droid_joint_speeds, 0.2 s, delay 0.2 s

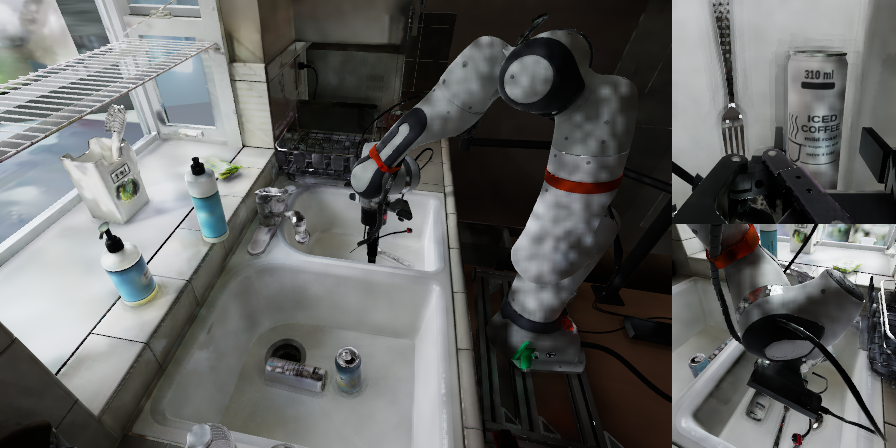R joints -41 11 15 -141 21 138 -50, 394 -139 -96, -8 33 -94, -10 94 34, 58. Camera 308 615 666, 19 -74 -64, -97 -25 0

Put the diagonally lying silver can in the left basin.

[0.00, -0.01, 0.00, -0.02, 0.00, 0.04, 0.01, 0.00]
